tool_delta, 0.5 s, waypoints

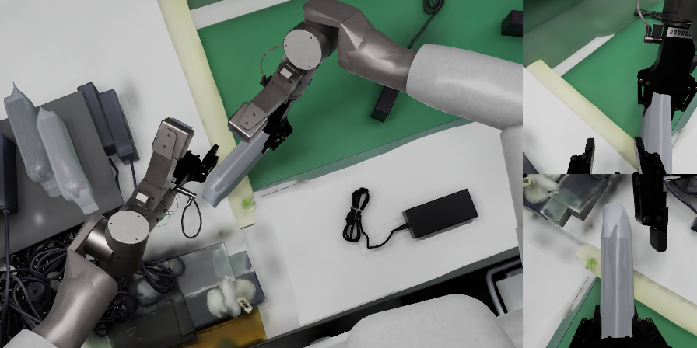R -6 1138 326, -33 87 -38, -76 0 65, 32. L -108 1079 301, 37 59 72, 88 1 -47, 47. Camera 1255, 0 97 22, 100 0 0

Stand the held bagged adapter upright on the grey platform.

R500500500500500500468 L492563511479496515501
